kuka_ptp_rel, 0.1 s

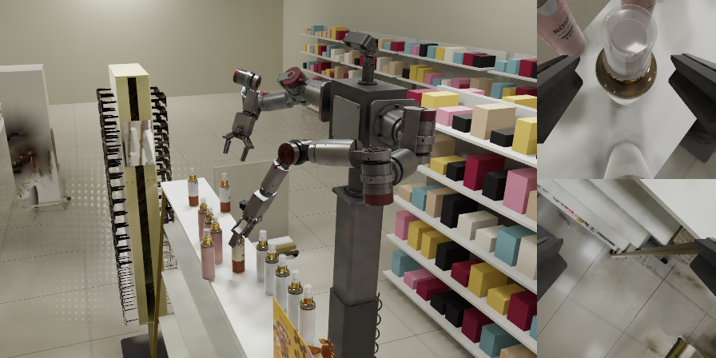R joints 136 -27 -86 -122 84 130 13, 323 -468 134, 32 1 -95, 60 -78 20, 82. L joints -4 36 9 -98 -88 51 -13, 526 271 116, 31 -38 -87, -77 -64 1, 60. Camera 942 1675 848, -32 -88 -34, -94 34 0

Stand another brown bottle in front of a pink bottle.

L: PTP_REL {A1 -0.56, A2 0.06, A3 -0.20, A4 0.06, A5 -0.44, A6 0.58, A7 0.02}
L: GRIP(60.0)
